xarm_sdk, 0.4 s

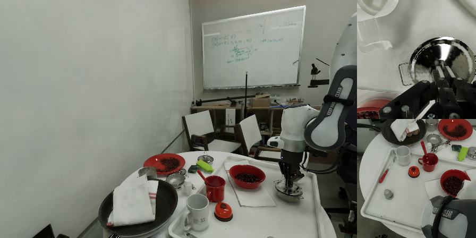R 384 -197 63, -1 1 -100, -61 80 1, 3. Camera 397 580 546, 55 -80 -25, -83 -55 -6
arm.set_servo_cartesian([383.9, -197.1, 63.2, 179.5, -0.1, -142.7])
arm.set_gripper_position(33)

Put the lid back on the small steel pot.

arm.set_servo_cartesian([385.1, -198.6, 59.1, 179.8, 0.1, -142.6])
arm.set_gripper_position(3)
